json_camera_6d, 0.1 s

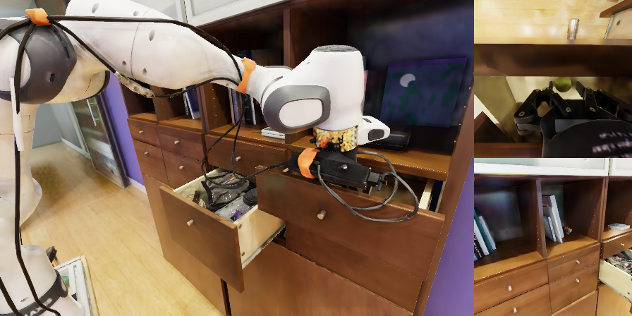R 239 108 547, 23 84 50, -73 -19 66, 62. Camera 571, -9 -92 -37
{"arm": {"position": [0.239, 0.108, 0.547], "rotation": [-0.648, 0.514, -0.563, -0.727, -0.194, 0.659], "gripper": 0.062}}

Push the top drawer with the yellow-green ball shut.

{"arm": {"position": [0.239, 0.105, 0.544], "rotation": [-0.650, 0.516, -0.558, -0.724, -0.199, 0.661], "gripper": 0.061}}
